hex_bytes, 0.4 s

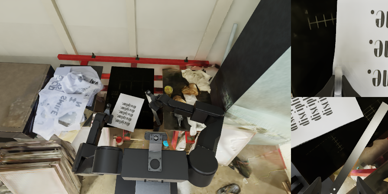R 73 1063 563, -33 90 28, 64 0 77, 41. L -250 1221 525, 15 92 35, 96 -5 -27, 8. Camera 1238, 2 86 51, 100 -2 0

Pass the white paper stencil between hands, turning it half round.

8777CC92287B7FF6E29418D76A58516D57D6B6DFFF
